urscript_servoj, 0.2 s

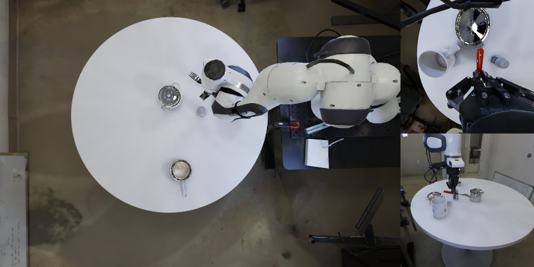R joints 26 25 -30 -135 27 155 18, 501 -60 100, 0 0 -100, 68 73 0, 14. Camera 548 218 1430, 0 -7 -100, -100 2 0
servoj([0.4516, 0.4350, -0.5150, -2.3559, 0.4673, 2.7032, 0.3063])
rq_move(214)

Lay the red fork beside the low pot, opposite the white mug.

servoj([0.5490, 0.3201, -0.5319, -2.4932, 0.3856, 2.7501, 0.2977])
rq_move(255)
